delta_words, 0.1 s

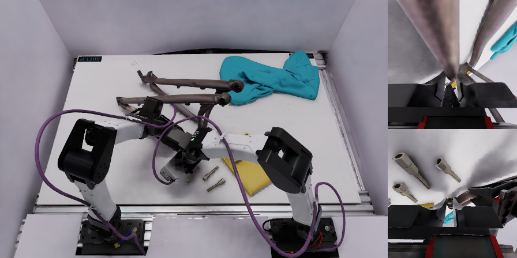R -16 910 443, -14 95 29, -72 -30 62, 17. L -65 922 512, 45 83 34, 51 -55 66, 28. Camera 953, -2 86 51, 100 2 0

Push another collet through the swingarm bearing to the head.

R left 2 down 1 near 3 tipnear 1 tipleft 1 close 17 L left 4 away 4 ccw 1 tipleft 1 close 28
